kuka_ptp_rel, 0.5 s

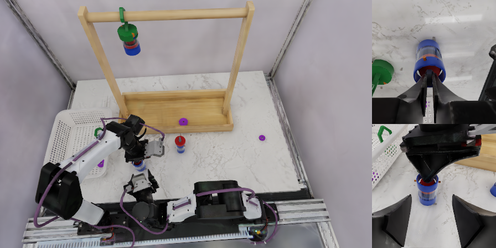R joints 89 120 61 54 75 2, 162 140 122, 97 25 -5, 26 -97 4, 60. L joints -29 91 66 -60 14 63, 238 162 92, -6 -25 -97, -100 3 5, 7. Camera -105 -36 965, 50 -2 -87, -6 -100 -1

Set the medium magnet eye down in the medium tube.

R: GRIP(59.6)
L: PTP_REL {A1 0.03, A2 -1.34, A3 4.88, A4 -2.33, A5 -2.15, A6 -15.05}
L: GRIP(0.0)
